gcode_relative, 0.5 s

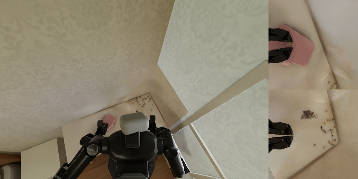R 289 -179 81, 61 4 -79, 6 -100 0, 0. L 253 276 70, 67 -6 -74, -9 -100 0, 14. Camera -84 9 1430, 48 -2 -88, 0 -100 2

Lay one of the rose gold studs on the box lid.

T2 G91 G1 X-4.0 Y5.3 Z-8.1 A0.0 B0.0 C0.0 S4.2
